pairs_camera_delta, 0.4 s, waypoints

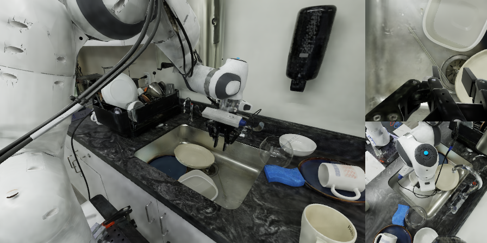R 158 104 755, -9 91 40, -82 -30 49, 36. Camera 498, -5 -90 -44

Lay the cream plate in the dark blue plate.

position x=-27 y=+76 z=+95 rotation rx=+19.7 ry=+18.7 rz=+21.6
